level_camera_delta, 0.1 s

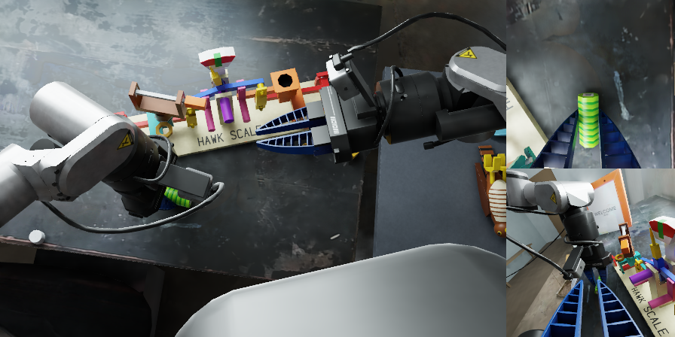R 19 692 251, -98 15 -14, -7 38 92, 18. L -136 852 208, 25 97 -8, -26 -1 -97, 24. Camera 869, 0 96 29, 100 0 0

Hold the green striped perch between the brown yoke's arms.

R500500500500500500501 L501496499500500500476
